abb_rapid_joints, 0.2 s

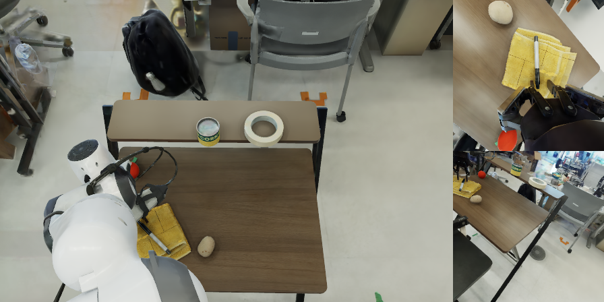R joints 26 56 0 -86 -7 130 -18, 584 276 34, -14 -16 -98, -76 65 0, 40. Camera 245 2 1034, 51 3 -86, 5 -100 -1
MoveAbsJ [26.4,55.6,0.1,-85.5,-7.3,130.1,-18.1], vmax, fine, tool0;
g_MoveTo 40.4;

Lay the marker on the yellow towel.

MoveAbsJ [26.6,55.3,-0.3,-85.7,-7.1,129.3,-18.6], vmax, fine, tool0;
g_MoveTo 39.9;
